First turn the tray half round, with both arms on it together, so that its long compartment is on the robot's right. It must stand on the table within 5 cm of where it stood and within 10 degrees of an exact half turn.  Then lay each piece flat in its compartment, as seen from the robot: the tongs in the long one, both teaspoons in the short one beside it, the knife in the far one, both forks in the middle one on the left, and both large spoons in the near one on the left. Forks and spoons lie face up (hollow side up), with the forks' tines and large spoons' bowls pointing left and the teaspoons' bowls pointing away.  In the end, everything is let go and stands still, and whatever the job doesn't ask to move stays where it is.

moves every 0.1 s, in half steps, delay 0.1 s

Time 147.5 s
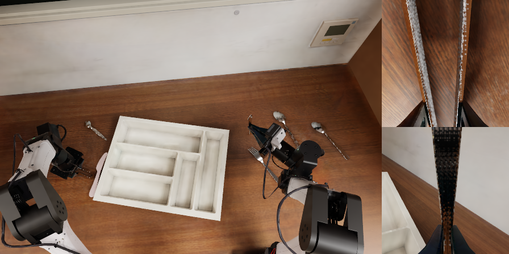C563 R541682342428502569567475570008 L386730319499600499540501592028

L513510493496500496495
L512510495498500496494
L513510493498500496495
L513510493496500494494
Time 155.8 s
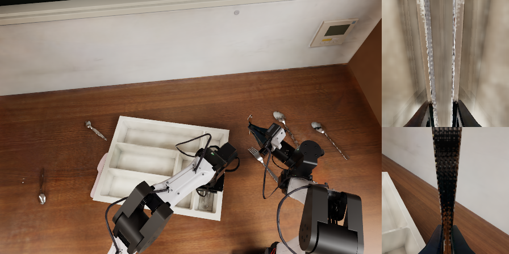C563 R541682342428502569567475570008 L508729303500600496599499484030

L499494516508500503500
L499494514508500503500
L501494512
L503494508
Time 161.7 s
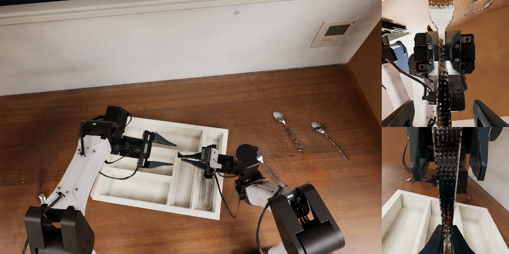C563 R487683315401502515514477596008 L483672313594532493516474595052

R492490497 L529488480492498495500
R496492498 L528488476486500495500
R498492500 L524492478486500497500
R500494500 L521496483488500497500
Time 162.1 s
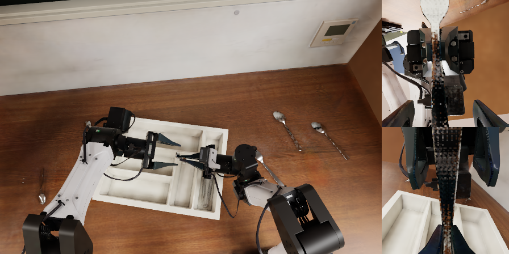C563 R486682315401502515514476596008 L486671312595531495514472595052

R500494498 L521496481490502497500
R500494498 L521494481492502497500
R500496498 L515494483494500498500
L515494481494500500500
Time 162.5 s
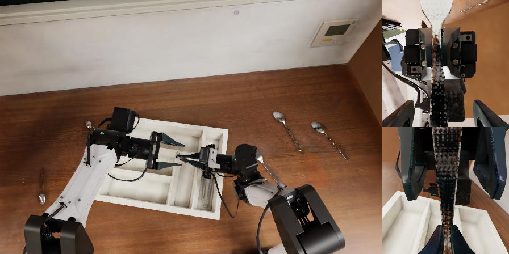C563 R486681315401502515514476596008 L489671312595530494514474595052

L515496481494500500500
L511498483494502500500
L507500484492502499500
L503500486494502500460
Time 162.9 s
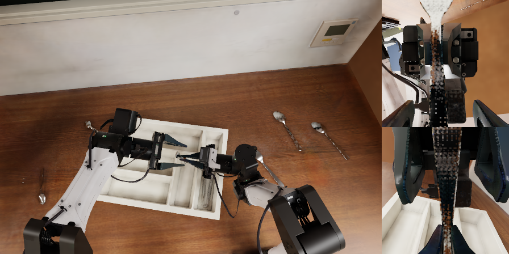C563 R486681315401501515514475596008 L490671311595529494514474595052

L505500486494502500460
L505500486496502500469
L505500488496502500486
L505500488496502500487
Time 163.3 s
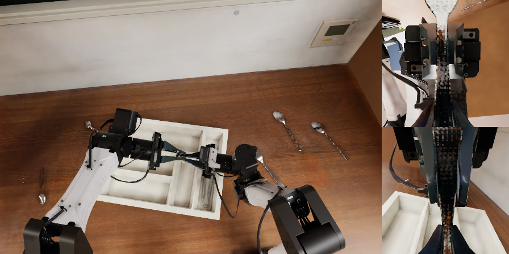C563 R486681315401502516516475596008 L490671311595530494514474596014

L505500488496502500487
L503500490498502500487
L505500490
L505500492
L504500494
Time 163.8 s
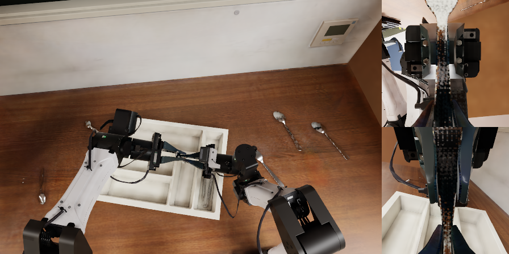C563 R486681315401501515515475596008 L490671311595530494514475596014

L504500496
L504500496
L504500496
L504500496
L504500496
L502500496
L502500498
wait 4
R500500500500500500520
R500500502500500500520
R500500502500500500514
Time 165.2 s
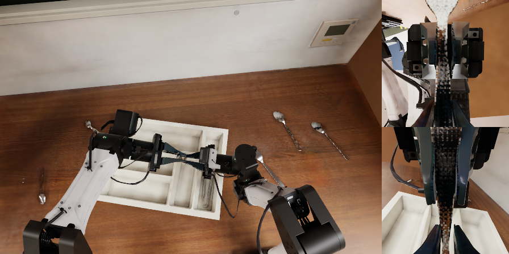C563 R486681314401501514514475596020 L492671309595530492516476596014

L483502519502492502490
L483502519502492502490
L487502517502494502490
R522500500 L477500514502494502490
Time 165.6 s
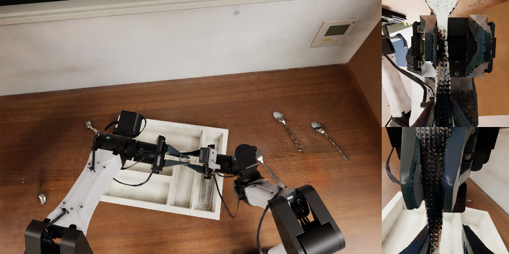C563 R486681314401501514513475596027 L493670308595529490517477596014

R544500497 L469496512
R567506493493508491500 L459506517505496510490
R581512494485516483500 L456516527509496517490
R579510489486518477500 L459528539516496529490
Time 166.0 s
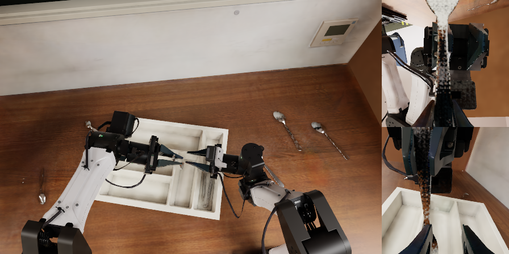C563 R493683315402506519518481597027 L487671308595530492514482597014

R573510491490518475500 L463540538517496539490
R570512497494520474500 L465542536515496545490
R568510509496522472500 L466544534513494549490
R567502521498524470500 L463546536511494551490
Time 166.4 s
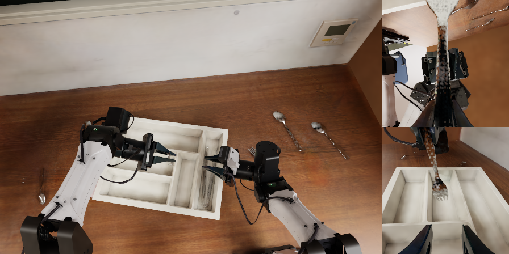C563 R505688312407525527527496596027 L482675312589545495515479597014

R564498524500524468500 L464548534508492553490
R564502526498524468509 L466548532506492553490
R564506524494526466509 L466548532504490554490
R566508525492526465500 L470546530504490554490
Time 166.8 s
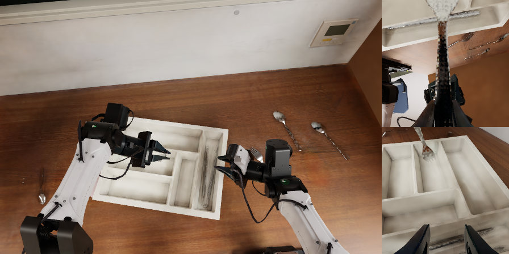C563 R516690314417544535539500592033 L477681315577564501517479596014

R566508525490528465500 L472544528502490554490
R566508527488528465500 L470544528502490554490
R567510523486528465500 L468542530502488554490
R569512523484530465500 L466542528504488554490
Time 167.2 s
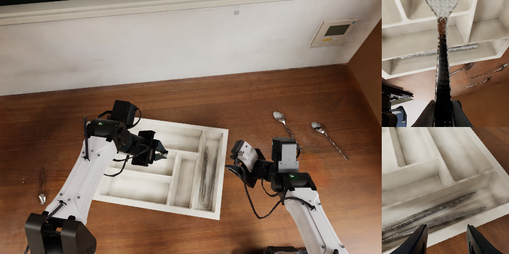C563 R525693315432562540552501585035 L474687318560580504518482597014

R571518521482530467500 L466540530504488554490
R573522521478532466500 L464540530504488556490
R573526519476532466500 L464540532506488557490
R573526519474534466500 L462540529506486557490
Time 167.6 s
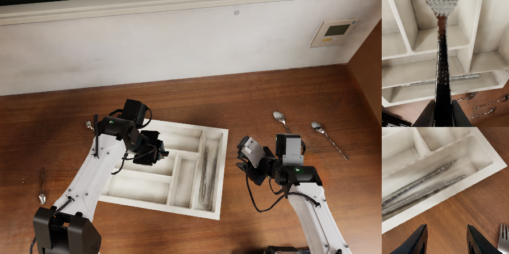C563 R535696317451577541563499578035 L471693320540591506519485597014

R575526519474536466500 L462536531508486557490
R577528517474536466500 L460536533508486557490
R581530516474536466500 L459534535508488557490
R579530513476536468500 L460534533508488555490
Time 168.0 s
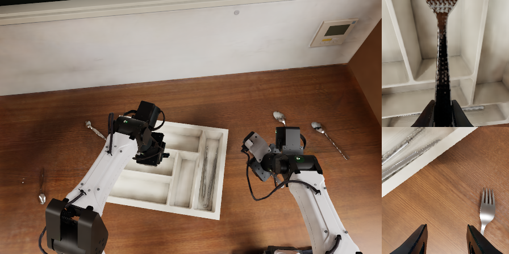C563 R546700318472589535574496568035 L468700322518598507518489598014

R573528513480532473500 L462530533511488551490
R563524510482528477500 L466522530509490545490
R552522508485524481500 L470516528509492539490
R540520507487520485500 L476512526510492535490
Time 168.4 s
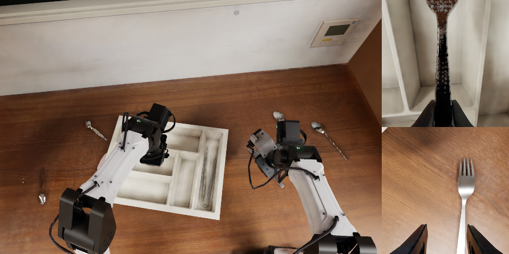C563 R556705320490595529581491558035 L464706324499600508517492598014

R532518504489518489500 L478510523510494531490
R528516504491516491500 L482506523510496527490
R526514504492514493500 L483506521508496525490
R524514504492512493500 L485506519506496522490
